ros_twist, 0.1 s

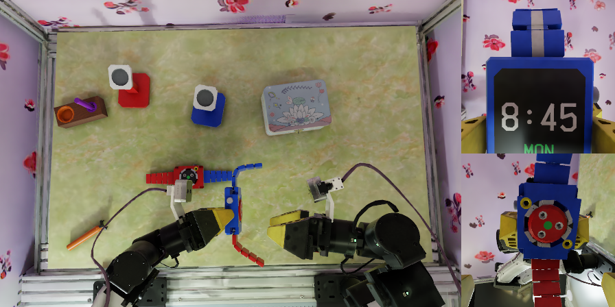R 222 -55 328, 14 97 -18, 1 -18 -98, 93. L 246 21 304, 39 -91 10, 5 13 99, 66. Camera 307 20 862, 9 0 -100, -2 -100 0

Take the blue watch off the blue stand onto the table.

right_twist: {linear: {x: -0.001, y: 0.029, z: -0.014}, angular: {x: 0.00, y: 0.00, z: 0.00}}
right_gripper: {position: 0.093}
left_twist: {linear: {x: -0.002, y: -0.003, z: -0.010}, angular: {x: 0.01, y: 0.00, z: 0.03}}
left_gripper: {position: 0.052}
